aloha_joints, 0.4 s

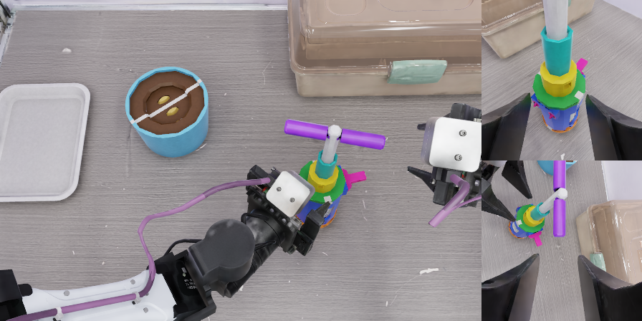R joints 10 65 83 -60 -42 -65, 259 -170 334, 43 76 -49, 85 -17 49, 45. L joints -59 91 38 46 -19 -1, 274 -54 162, 75 -65 -11, -65 -76 -1, 63. Camera 0 8 856, 42 4 -90, 2 -100 -4
[-1.035, 1.596, 0.664, 0.808, -0.329, -0.021, 0.70, 0.172, 1.129, 1.447, -1.043, -0.731, -1.137, 0.50]

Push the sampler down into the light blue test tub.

[-1.034, 1.604, 0.668, 0.816, -0.321, -0.025, 0.71, 0.172, 1.129, 1.447, -1.043, -0.731, -1.137, 0.51]
